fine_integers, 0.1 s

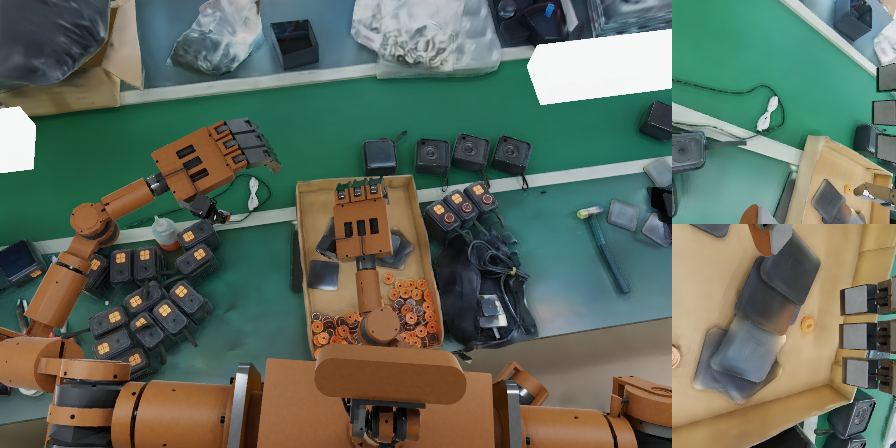R 477 43 81, -3 -7 -100, -73 68 -2, 74, tips -130 -45 139, -175 -127 131, -154 -158 129, -129 -184 116. L 491 315 220, -3 10 -99, 99 -14 -4, 114, tips -133 41 141, -208 171 111, -182 200 110, -153 225 99. Camera -46 55 1355, 39 2 -92, 6 -100 1
47729,4252,8114,12249,-28362,755,7380,-12988,-4467,13867,-17477,-12726,13131,-15367,-15825,12878,-12923,-18418,11614,49125,31528,22017,-23063,-19926,-687,11443,-13296,4126,14110,-20779,17080,11098,-18157,20025,11040,-15348,22534,9862

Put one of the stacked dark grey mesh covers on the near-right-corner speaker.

47856,4332,8183,12226,-28280,555,7278,-12922,-4460,13888,-17430,-12693,13145,-15288,-15765,12903,-12849,-18358,11639,49127,31524,22022,-23063,-19924,-684,11372,-13364,4145,14084,-20762,17068,11115,-18175,20040,11032,-15363,22549,9859
